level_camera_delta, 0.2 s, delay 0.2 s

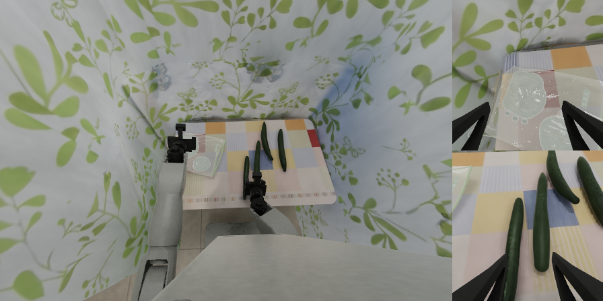R 140 850 227, 5 64 77, 100 -2 -4, 56. L -234 733 421, -9 64 76, 99 13 0, 89. Base. Camera 961, -1 90 43, 100 1 0

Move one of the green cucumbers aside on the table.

R493503494500500501499 L500500500500500500499 B500500500
